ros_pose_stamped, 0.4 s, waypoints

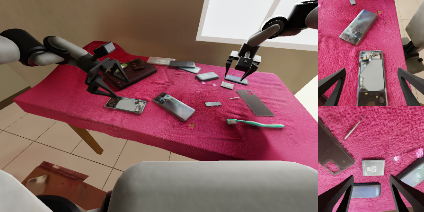R 509 -281 64, 1 1 -100, 53 85 1, 62. L 389 193 90, -18 -75 -64, -97 24 0, 89. Base. Camera 64 58 329, 70 -1 -72, 0 -100 1
right_pose: {position: {x: 0.5091, y: -0.2813, z: 0.0640}, orientation: {x: 0.275, y: 0.961, z: 0.007, w: 0.001}}
right_gripper: {position: 0.0621}
left_pose: {position: {x: 0.3894, y: 0.1934, z: 0.0896}, orientation: {x: 0.556, y: -0.714, z: 0.262, w: 0.334}}
left_gripper: {position: 0.0885}
base: {forward: 0.0000, left: 0.0000, turn_left: 0.000}

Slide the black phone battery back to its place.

right_pose: {position: {x: 0.4972, y: -0.2812, z: 0.0954}, orientation: {x: 0.274, y: 0.962, z: 0.008, w: 0.010}}
right_gripper: {position: 0.0634}
left_pose: {position: {x: 0.3895, y: 0.1934, z: 0.0896}, orientation: {x: 0.556, y: -0.715, z: 0.263, w: 0.333}}
left_gripper: {position: 0.0899}
